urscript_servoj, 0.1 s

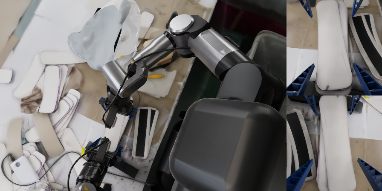R joints -54 -46 59 -98 109 -68 53, 341 -50 97, -3 35 -94, 100 9 0, 101. L joints -37 56 -58 -94 -81 -41 -24, 328 83 68, 6 -68 -73, -100 -8 0, 89. Camera 199 1 1037, 8 -18 -98, -92 -39 0
servoj([-0.9342, -0.7948, 1.0282, -1.7150, 1.8957, -1.1900, 0.9287]) # right
rq_move(0) # right
servoj([-0.6434, 0.9755, -1.0051, -1.6454, -1.4115, -0.7078, -0.4227]) # left
rq_move(30) # left

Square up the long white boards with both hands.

servoj([-0.9468, -0.7937, 1.0470, -1.7101, 1.8904, -1.1760, 0.9353]) # right
rq_move(29) # left
